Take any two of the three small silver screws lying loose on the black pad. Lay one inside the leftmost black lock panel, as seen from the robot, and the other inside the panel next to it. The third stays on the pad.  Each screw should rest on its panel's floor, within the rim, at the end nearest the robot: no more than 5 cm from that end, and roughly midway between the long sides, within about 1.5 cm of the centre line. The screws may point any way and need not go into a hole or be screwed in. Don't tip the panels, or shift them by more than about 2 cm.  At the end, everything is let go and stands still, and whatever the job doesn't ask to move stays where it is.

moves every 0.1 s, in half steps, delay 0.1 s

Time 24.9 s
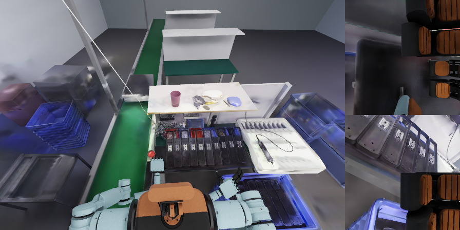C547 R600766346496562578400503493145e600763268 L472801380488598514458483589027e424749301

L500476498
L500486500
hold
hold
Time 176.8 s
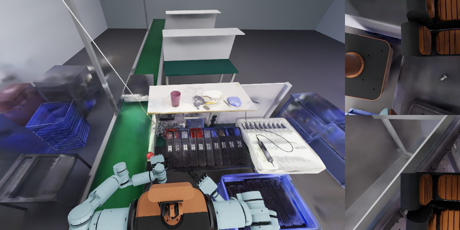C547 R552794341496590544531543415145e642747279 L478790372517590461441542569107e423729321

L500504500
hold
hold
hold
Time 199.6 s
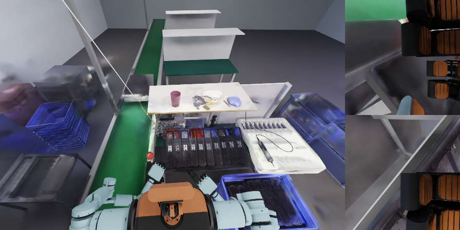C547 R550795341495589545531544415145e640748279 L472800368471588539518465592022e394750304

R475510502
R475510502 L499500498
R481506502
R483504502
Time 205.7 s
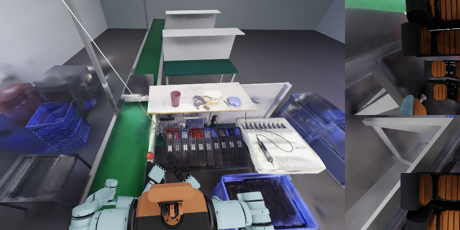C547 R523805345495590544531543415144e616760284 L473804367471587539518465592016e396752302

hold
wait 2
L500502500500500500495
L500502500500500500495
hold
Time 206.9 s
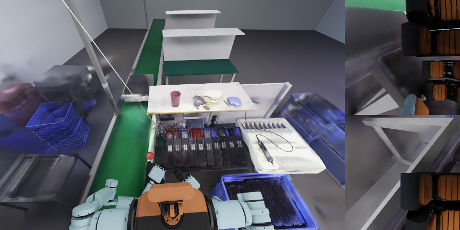C547 R523805345495590544531543415144e616760284 L473804367471587540518464592010e396752301

hold
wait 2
L500496500
L500492500
L500490502
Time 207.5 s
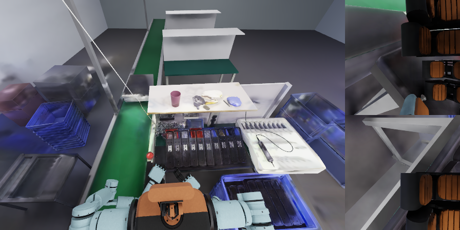C547 R523805345495590544531543415144e616760284 L473804366472588539518465592010e396752302

L499490504
L500490508
L499490512
L500494510
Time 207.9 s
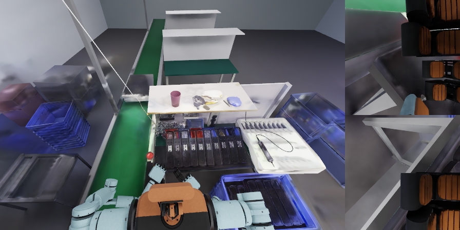C547 R523805345495590544531543415144e616760284 L473802367472588539518465592010e396751302

L500498508
L499498506
L499498504
L501498504
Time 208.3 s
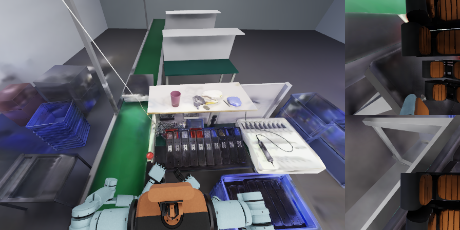C547 R523805345495590544531543415144e616760284 L473802368472588539518465592010e396751303

L501498506
L501498506
L499500504
hold
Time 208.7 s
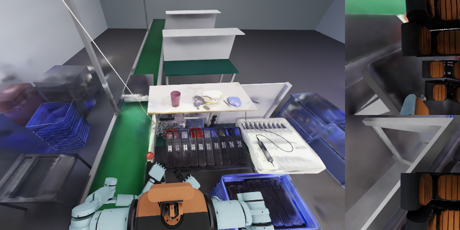C547 R523805345495590544531543415144e616760284 L473802369472588539518465592010e396750304

hold
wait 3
R511496498 L501496502
R521492497 L503494503499502498500
R526492496 L503494503
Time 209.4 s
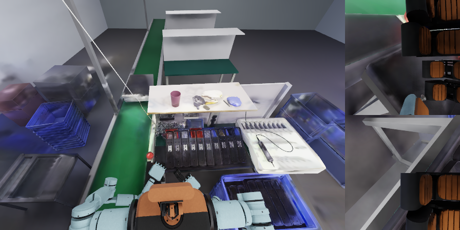C547 R525804345495589544531544415144e618759284 L474801370473588539519465592010e395750304

R528492496 L501494502
R528492496 L504494501498502500500
R517494498 L502498500
R517494498 L503494503499500498500
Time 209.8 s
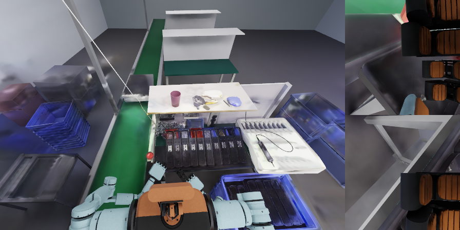C547 R530802344495589544531544415144e623758283 L474800370474589538519466592010e395749305

R523492497 L509492506497502497500
R528492496 L511490507
R528492496 L509490506499502498500
R526492496 L509490504497502495500
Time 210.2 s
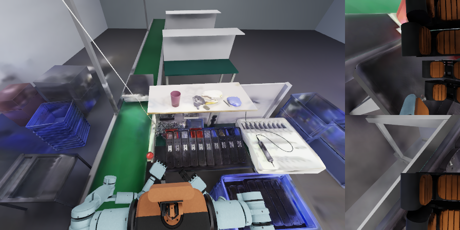C547 R535800343495589544531544415145e627756282 L476798371475590537520467592010e395748306

R517494498 L505494503
R517494498 L509494504498502500500
R523492497 L513492507497504497500
R528492496 L514492509
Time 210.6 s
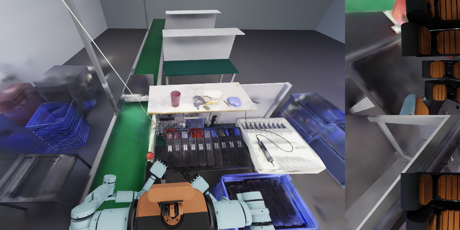C547 R540799343496590544531543415145e632754281 L478797372478591535521469593010e395747308

R528492496 L512492509497502497500
R526490496 L513492507495502497500
R517494498 L509494506
R519494498 L509496504499502498500
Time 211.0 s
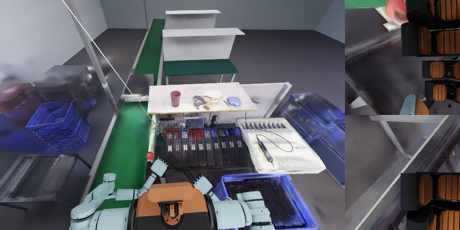C547 R545797342496590544531543415145e636751280 L480796374480592533521471593010e395746310

R524492495 L513496507499504498500
R526492496 L514494509499504498500
R526492496 L517494508497502497500
R525492498 L515496508497502497500
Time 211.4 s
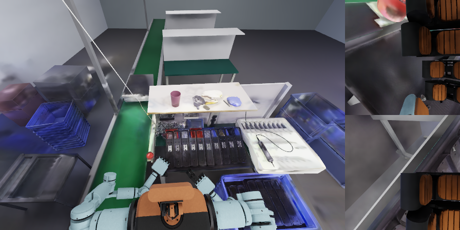C547 R550795341496590544531543415145e640749279 L483795375483593532523473593010e396745311

R519494498 L509496506
R509498498 L511496507499502498500
L517496508497502497500
L514498509497502497500
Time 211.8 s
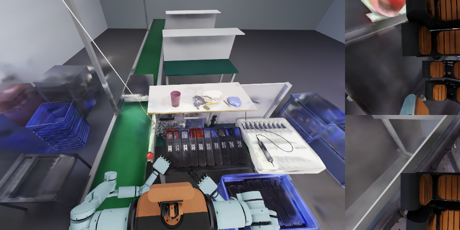C547 R552794341496590544531543415145e642747279 L486794377485594530524474594010e398744312

L513498507497504497500
L513498507497502497500
L511498507
L509498504499502498500
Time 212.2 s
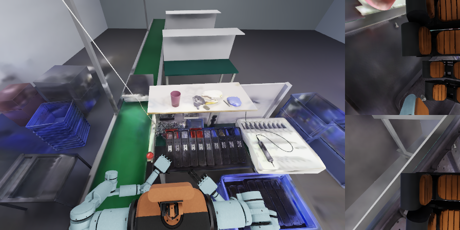C547 R552794341496590544531543415145e642747279 L489794378488595528525476594010e400743313

L509500504497504497500
L507500506
L507498506498502500500
L507500504
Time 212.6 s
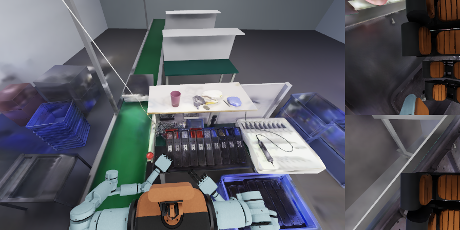C547 R552794341496590544531543415145e642747279 L491794379490596526527477594010e401743314

L505500503499502498500
L505500503
L505500503
L506500501499500498500
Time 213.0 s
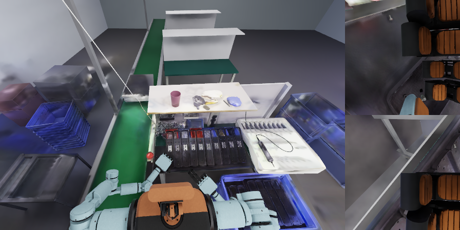C547 R552794341496590544531543415145e642747279 L492794380491596525527478594010e401742314

L504500501
L503500503498502500500
L503500503
L503500503
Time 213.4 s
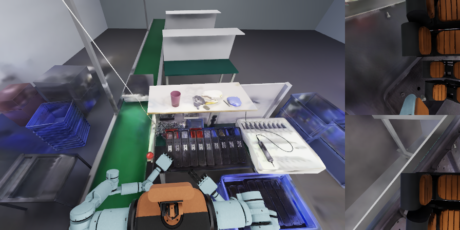C547 R552794341496590544531543415145e642747279 L493794380492597524528479594010e402742314

L504502501
L504502501
L504504501
L503504503
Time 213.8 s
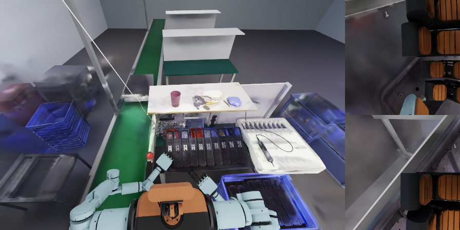C547 R552794341496590544531543415145e642747279 L493794381492597524528479594011e403742314

L503502503
hold
hold
hold
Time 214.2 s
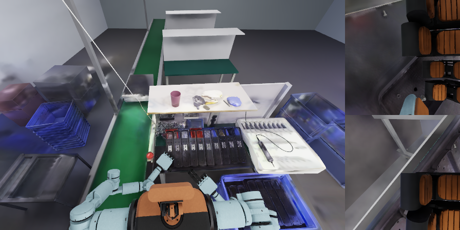C547 R552794341496590544531543415145e642747279 L494794381492597524528479594011e404742314

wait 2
L502504499
L502508499
L500508498
L502506499
L502506500
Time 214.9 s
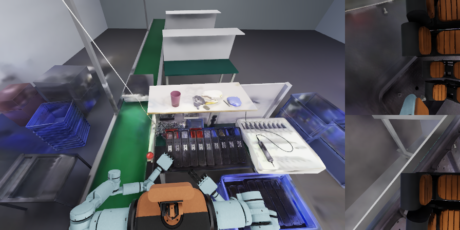C547 R552794341496590544531543415145e642747279 L494795381492597524528479594011e405742314

L500506500
L500504500
L502504499
L502504499
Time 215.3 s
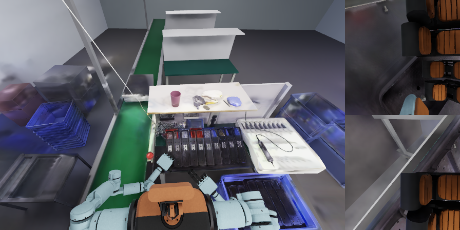C547 R552794341496590544531543415145e642747279 L495796381492597524528479594011e406743313

L500504500
L500504500
L500504500
L500504500
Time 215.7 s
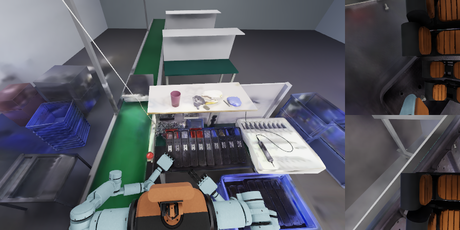C547 R552794341496590544531543415145e642747279 L495797381492597524528479594011e406743313

L500504500
hold
L500502498
L502504499
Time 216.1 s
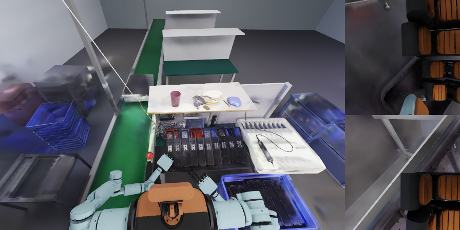C547 R552794341496590544531543415145e642747279 L495798381492597524528479594011e407743313

hold
hold
hold
hold
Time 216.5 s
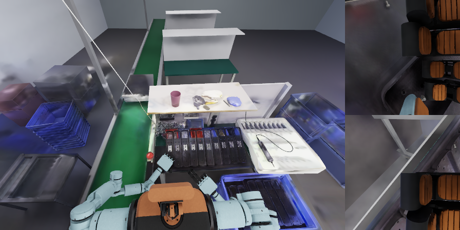C547 R552794341496590544531543415145e642747279 L495798381492597524528479594011e407743313

L500500502498500500510
L500500500498500500510
L498494500500500500505
L498488500
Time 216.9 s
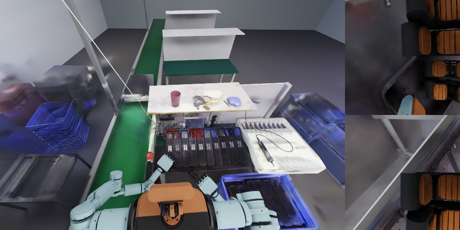C547 R552794341496590544531543415145e642747279 L496798380493597523528479594018e407743313

L498480500
L500476498
L500480498
L503480495
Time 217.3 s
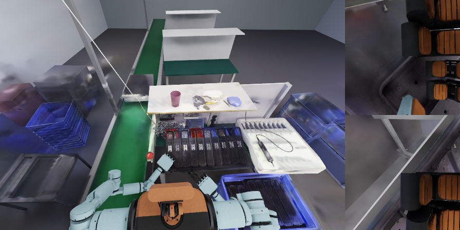C547 R552794341496590544531543415145e642747279 L496794380493597524528479594018e404742314

L506476493
L506474491
L506474491
L505486495
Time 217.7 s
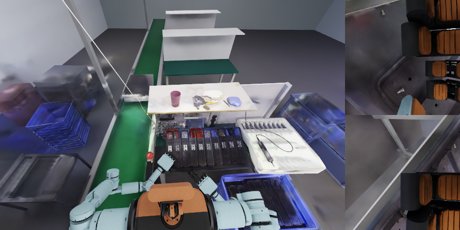C547 R552794341496590544531543415145e642747279 L497790378492597524528479594018e403741315

L502496499
hold
hold
hold
L495490497500500500540
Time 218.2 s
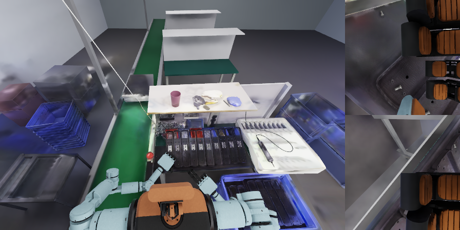C547 R552794341496590544531543415145e642747279 L497788377493597523529480594018e402740316

L490480491500500498540
L488478489500502498536
L488478489500502500522
L488476491500500500509
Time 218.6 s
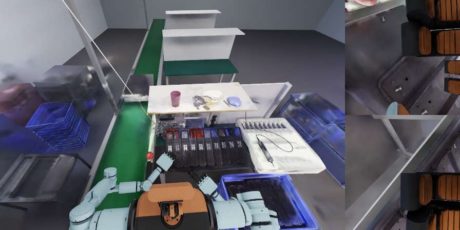C547 R552794341496590544531543415145e642747279 L495784376494597524529479594072e399739317

L488478489
L490482489
L492482492
L490478489
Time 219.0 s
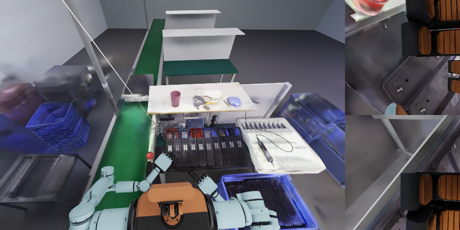C547 R552794341496590544531543415145e642747279 L492779374494597524528479594076e394737318

L488478489
L488478489
L488476489
L488476489
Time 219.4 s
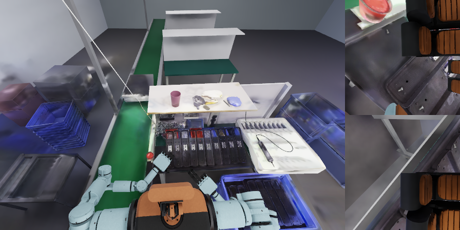C547 R552794341496590544531543415145e642747279 L490774371494597524528479594076e391735319

L490482491
L497492497
hold
hold
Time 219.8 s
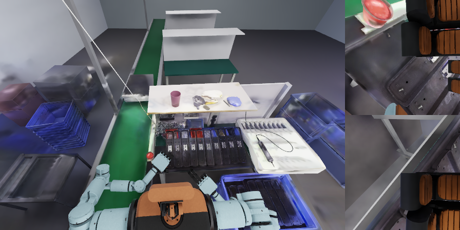C547 R552794341496590544531543415145e642747279 L489772370494597524528479594077e389733320

hold
hold
hold
hold
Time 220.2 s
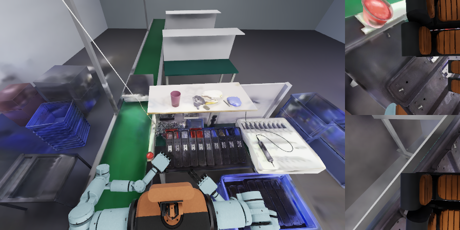C547 R552794341496590544531543415145e642747279 L489772370494597524528479594077e389733320

hold
hold
hold
hold
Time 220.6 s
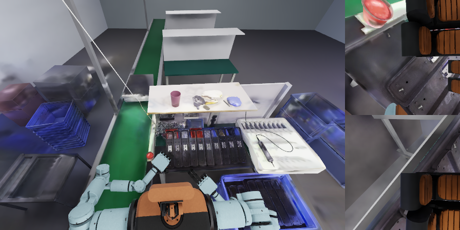C547 R552794341496590544531543415145e642747279 L489772370494597524528479594077e389733320

hold
hold
hold
hold
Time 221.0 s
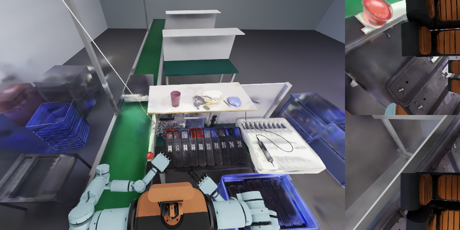C547 R552794341496590544531543415145e642747279 L489772370494597524528479594077e389733320

done
